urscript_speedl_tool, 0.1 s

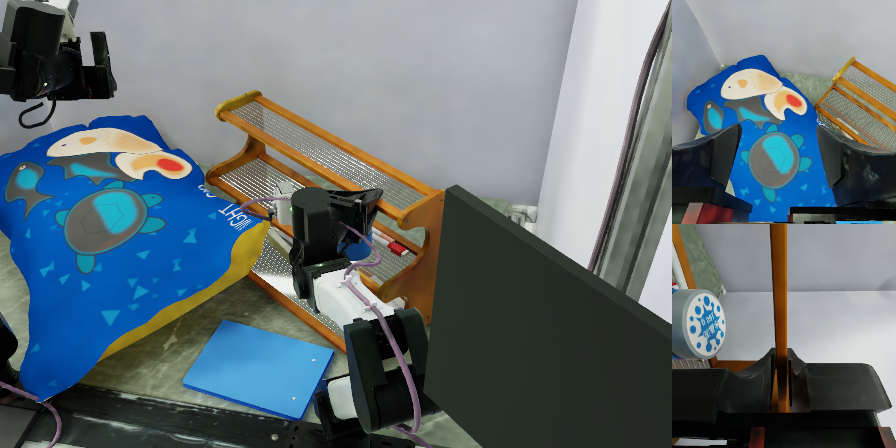R 60 740 1027, 37 2 93, 0 -100 2, 12. L -410 574 1117, 10 30 95, 99 -5 -8, 88. Camera 1030, 0 61 79, 100 0 0

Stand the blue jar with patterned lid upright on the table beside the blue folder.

speedl(in_tool([-0.011, 0.003, 0.021, -0.01, 0.03, -0.01]), a=5) # right
rq_move(255) # right
speedl(in_tool([0.000, 0.000, 0.000, 0.00, 0.00, 0.00]), a=5) # left
rq_move(0) # left
